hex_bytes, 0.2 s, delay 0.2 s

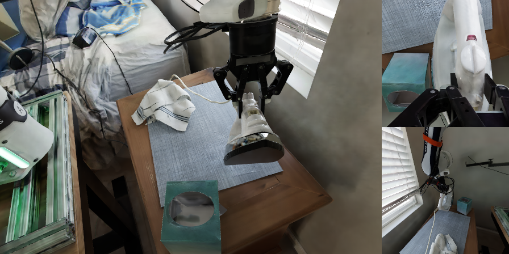R 77 320 321, 1 96 -29, 100 -1 0, 36. Camera 546, -9 74 67, 99 13 0

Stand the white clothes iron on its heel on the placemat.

84E80485F7F97C8804FFF
